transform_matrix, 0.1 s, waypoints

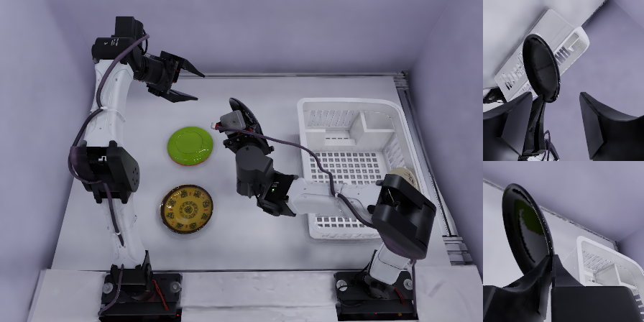R 341 8 266, 100 0 -3, 1 -85 52, 5. L 446 161 302, 32 -65 -69, 69 -34 64, 53. Camera -161 48 968, 50 -1 -87, -1 -100 0
right matrix: 0.025 0.014 1.000 0.341 0.524 -0.852 -0.001 0.008 0.851 0.524 -0.028 0.266; gripper: 0.005
left matrix: 0.652 0.689 0.316 0.446 0.677 -0.343 -0.651 0.161 -0.341 0.639 -0.690 0.302; gripper: 0.053

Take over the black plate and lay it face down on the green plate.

right matrix: -0.049 0.050 0.998 0.346 0.534 -0.843 0.068 0.035 0.844 0.536 0.014 0.261; gripper: 0.000
left matrix: 0.622 0.745 0.242 0.434 0.659 -0.332 -0.675 0.125 -0.422 0.579 -0.697 0.278; gripper: 0.052
